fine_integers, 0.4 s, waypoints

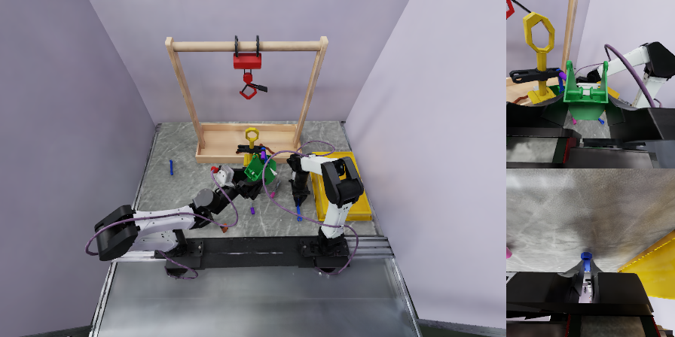R 207 -219 14, -22 0 -98, 1 -100 0, 12. L 200 -15 299, 63 -72 28, -78 -56 30, 70. Camera -184 0 968, 53 -1 -85, -1 -100 0
20664,-21936,1389,-31188,-218,3482,1153,19951,-1475,29921,14302,-3957,16536,6997

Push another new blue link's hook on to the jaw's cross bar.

19120,-22389,5650,-31253,-289,4751,0,20236,-1504,29579,14327,-3422,16411,2829
